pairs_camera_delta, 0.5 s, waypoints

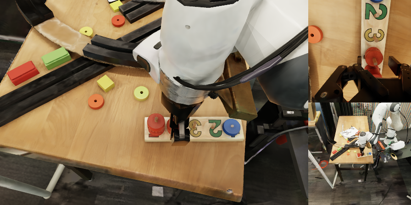R 44 44 540, -2 46 89, 1 89 -46, 54. Camera 544, 0 -46 -89

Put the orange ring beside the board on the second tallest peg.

position x=+4 y=-17 z=-20 rotation rx=+0.2 ry=+5.9 rz=+10.2 grip=+1
